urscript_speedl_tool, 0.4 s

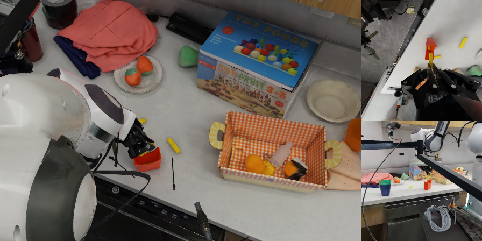R -80 936 542, 50 86 11, -23 1 97, 11. Camera 1060, 0 84 55, 100 0 0

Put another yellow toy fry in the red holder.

speedl(in_tool([-0.001, 0.000, -0.001, 0.00, 0.00, 0.00]), a=5)
rq_move(255)
